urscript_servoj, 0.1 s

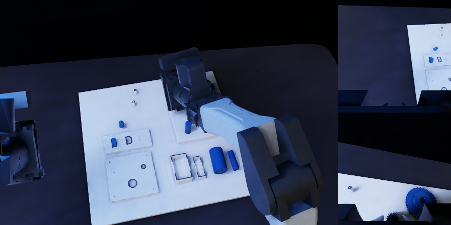R joints 14 135 96 6 0 0, 598 -104 28, 81 19 -55, 23 -97 0, 31. L joints -9 81 73 -43 -6 -7, 346 210 190, 63 1 -78, 2 -100 0, 23. Camera -3 3 823, 57 -9 -82, -15 -99 0
servoj([0.2428, 2.3635, 1.6770, 0.1078, 0.0068, -0.0015]) # right
rq_move(148) # right
servoj([-0.1513, 1.4174, 1.2720, -0.7530, -0.1069, -0.1295]) # left
rq_move(177) # left

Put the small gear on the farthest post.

servoj([0.2421, 2.3640, 1.6768, 0.1117, 0.0073, -0.0021]) # right
rq_move(157) # right
